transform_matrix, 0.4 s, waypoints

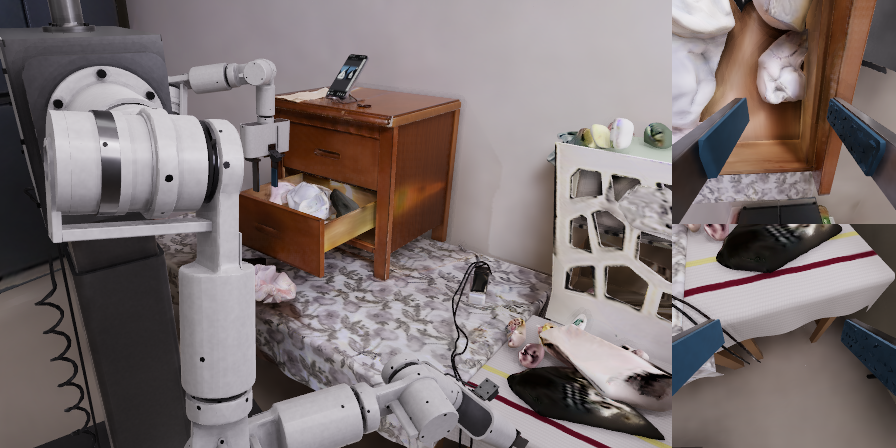R 509 -431 93, 73 -1 -69, 0 -100 2, 94. L 483 429 294, -6 -1 -100, -95 -30 7, 63. Base. Head 23 46. Camera -99 -846 778, 50 77 -40, 84 -54 0
right matrix: 0.688 -0.001 0.725 0.509 0.014 -1.000 -0.014 -0.431 0.725 0.020 -0.688 0.093; gripper: 0.094
left matrix: 0.299 -0.952 -0.065 0.483 -0.954 -0.299 -0.014 0.429 -0.006 0.066 -0.998 0.294; gripper: 0.063
base: 0.000 0.000 0.000
head: 0.400 0.797

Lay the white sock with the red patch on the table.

right matrix: 0.688 -0.002 0.725 0.509 0.013 -1.000 -0.015 -0.431 0.725 0.020 -0.688 0.093
left matrix: 0.299 -0.952 -0.065 0.488 -0.954 -0.299 -0.014 0.428 -0.006 0.066 -0.998 0.284; gripper: 0.051
base: 0.000 0.000 0.001
head: 0.398 0.798
